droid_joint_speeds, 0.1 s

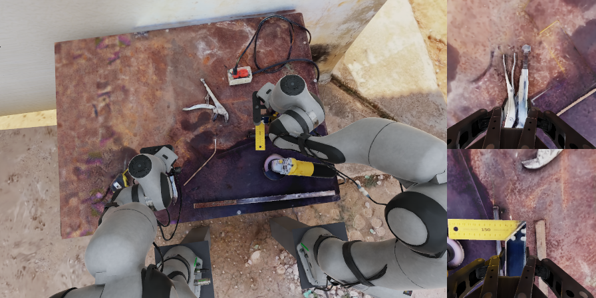R joints -30 24 44 -125 -27 139 -51, 540 -158 76, 0 0 -100, 99 -11 0, 39. L joints -36 3 36 -161 -9 163 8, 373 297 27, 1 -2 -100, 0 -100 2, 37. Camera 274 74 1086, 16 -2 -99, -13 -99 0

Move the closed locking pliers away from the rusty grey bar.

[0.00, 0.00, 0.00, 0.00, 0.00, 0.00, 0.00, 1.00, 0.00, 0.01, 0.00, 0.01, -0.03, -0.02, 0.04, 1.00]
